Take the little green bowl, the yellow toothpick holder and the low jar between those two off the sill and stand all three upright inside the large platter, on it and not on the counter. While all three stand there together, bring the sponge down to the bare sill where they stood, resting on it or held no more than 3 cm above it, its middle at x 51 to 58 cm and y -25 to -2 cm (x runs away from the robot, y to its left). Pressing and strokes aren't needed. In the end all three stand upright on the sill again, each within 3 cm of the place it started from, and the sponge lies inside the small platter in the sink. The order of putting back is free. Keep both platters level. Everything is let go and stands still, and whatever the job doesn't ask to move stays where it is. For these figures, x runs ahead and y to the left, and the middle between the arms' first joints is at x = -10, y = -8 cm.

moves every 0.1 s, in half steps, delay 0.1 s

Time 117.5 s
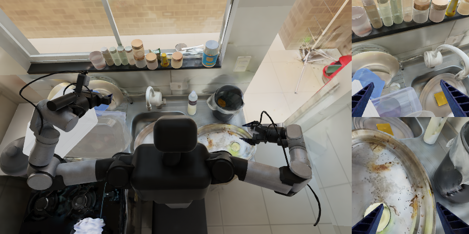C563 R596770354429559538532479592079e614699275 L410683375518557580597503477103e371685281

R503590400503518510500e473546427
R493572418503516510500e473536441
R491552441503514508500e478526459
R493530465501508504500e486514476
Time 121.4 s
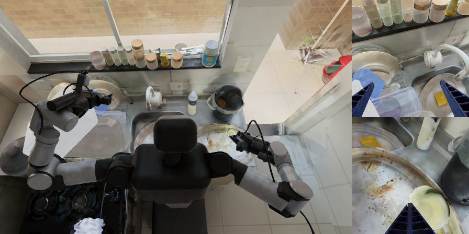C563 R576770354436552557555480581002e608695258 L410683375518557580597503477103e371685281

R438432568502508500499
R436434569502508500499
R438436570500508500499
R438438568500508500499
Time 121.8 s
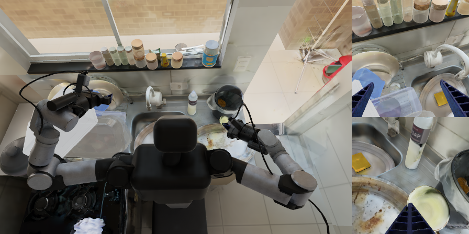C563 R565757367440552561561479576002e609687264 L410683375518557580597503477103e371685281

R438438570502508498499
R438438570502508498499
R438436570502508498499
R440436570502508498499
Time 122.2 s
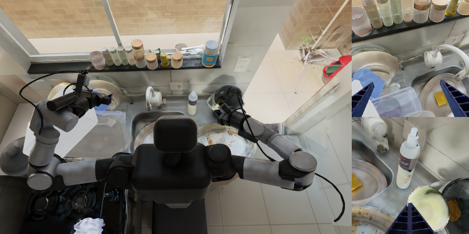C563 R552743384446552567568480570002e610675281 L410683375518557580597503477103e371685281

R437432574502508498499
R431418590502512500499e520546594
R426400611504516499499e519558621
R446408599510516498499e511546599
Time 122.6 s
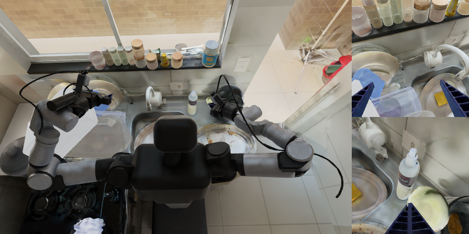C563 R542736392448555565569482570002e610673293 L410683375518557580597503477103e371685281

R448396607512520500499e497534612
R444402598508516501499e479520616
R444412583506510499499
R453424578502510500499
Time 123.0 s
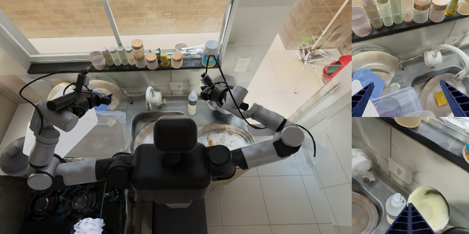C563 R532719411456553573577480561002e608679314 L410683375518557580597503477103e371685281

R460436571502510502499
R469452561502508502499
R472460557502506500499e454468543
R486472539e467464519
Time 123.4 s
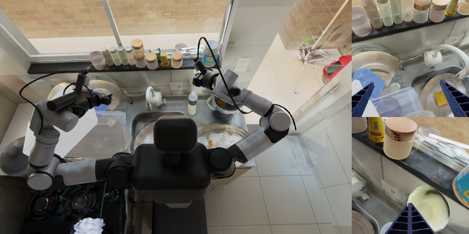C563 R523708425460552576580479556002e599679330 L410683375518557580597503477103e371685281

R491482544502506500499
R485488559500508500499
R481486560500508500499
R489492558e458480527
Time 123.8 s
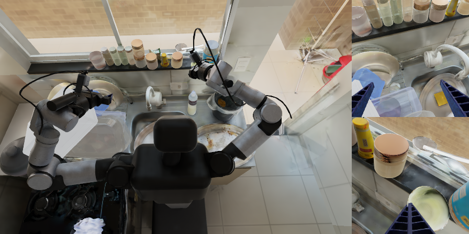C563 R520705435464552577583479553002e592675337 L410683375518557580597503477103e371685281

R493504560e459484524
R502508552
R502510538
R498518527
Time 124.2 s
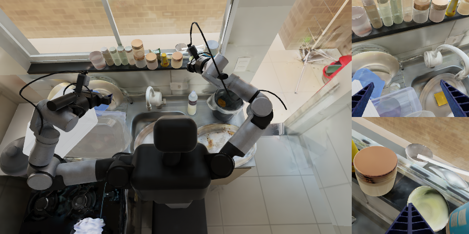C563 R518705445465552578583479552002e585673342 L410683375518557580597503477103e371685281

R495524519
R497522509
R500516502
R500508500500502500525
